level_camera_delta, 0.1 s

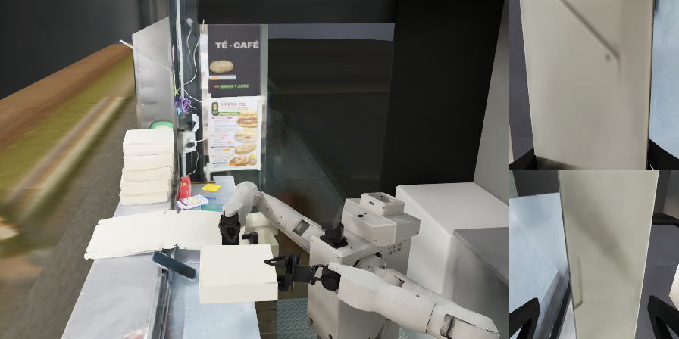R -81 843 1456, 10 5 -99, 0 -100 -5, 89. L 41 838 1327, -99 0 16, 0 100 -1, 62. Base. Head -52 9. Camera 980, 0 34 94, 100 0 0

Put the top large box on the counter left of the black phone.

R493510519511499501501 L499500499500500502496 B500500500
